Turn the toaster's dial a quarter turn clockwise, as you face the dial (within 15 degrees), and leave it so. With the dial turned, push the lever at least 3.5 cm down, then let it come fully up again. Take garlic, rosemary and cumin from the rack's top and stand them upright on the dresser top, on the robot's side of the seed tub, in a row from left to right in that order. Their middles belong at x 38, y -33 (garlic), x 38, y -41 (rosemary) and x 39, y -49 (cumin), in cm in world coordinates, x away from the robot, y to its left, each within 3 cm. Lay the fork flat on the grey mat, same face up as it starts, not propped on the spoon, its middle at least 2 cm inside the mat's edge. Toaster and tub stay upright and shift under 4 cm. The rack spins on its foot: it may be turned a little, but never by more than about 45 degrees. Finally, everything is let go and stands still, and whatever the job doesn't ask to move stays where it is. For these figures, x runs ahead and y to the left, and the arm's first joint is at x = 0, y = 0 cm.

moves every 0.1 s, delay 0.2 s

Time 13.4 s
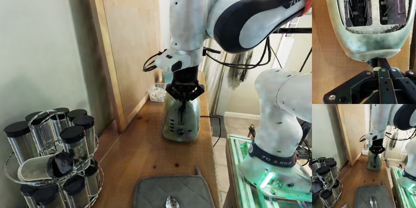C525 R523561379508596527598498479000e635467363

R492490498498496503500
R492490498498496503500
R492492498498497503500
R493494498498499502500
R496498498
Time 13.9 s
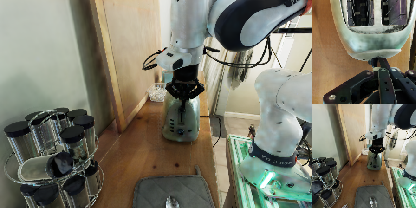C525 R523560379506596527598499482000e636467363

R497500498
R499502499
R499502499
R499502500
R499502500
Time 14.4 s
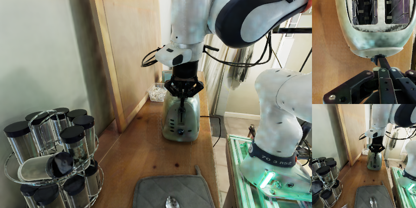C525 R521558379504597525598501482000e637468363

hold
hold
hold
R500505500
R500510499
R500517498
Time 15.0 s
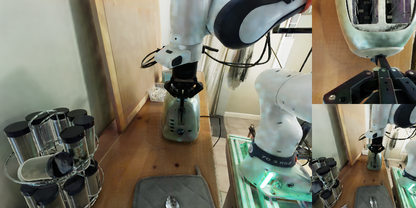C525 R521559379505597525598500482000e635467363

R501522498
R503526498
R504527499
R504528499
R504530499
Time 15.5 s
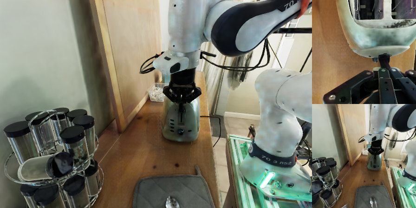C525 R520564378505597525599499483000e633466362

R505529499
R505527500
R506520501
R506515502
R506511502
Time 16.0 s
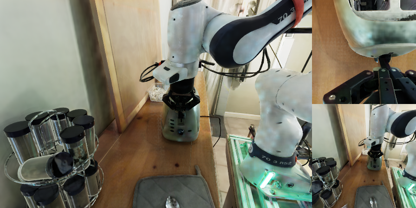C525 R520571377504597523599500483000e630465362

R506509502
R506509502
R506509502
R506508502
R506505502
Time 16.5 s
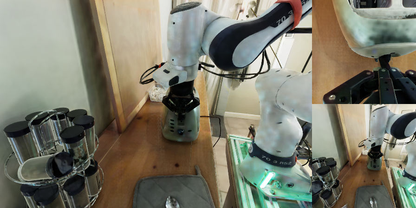C525 R520573377504597524598500482000e629464362

R504502501
R503500501
R503500501
R503500500
R502499500
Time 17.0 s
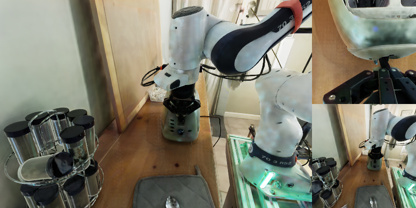C525 R521574378504597525598500482000e629464362

R502499500
R502499500
R502499500
R502499500
R502499500
R502499500
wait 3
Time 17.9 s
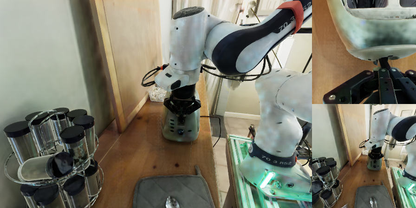C525 R521574378504597526598501482000e630464362

hold
hold
hold
hold
hold
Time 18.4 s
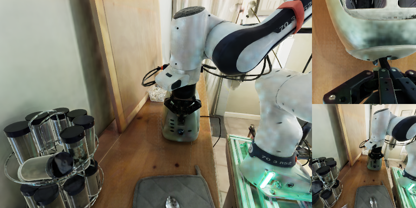C525 R521574378504597526598500482000e630465362

hold
R499489500
R499477500
R498465500
R497457499
R491461480496503502500
R486468461492505504500
R468488440488513508514
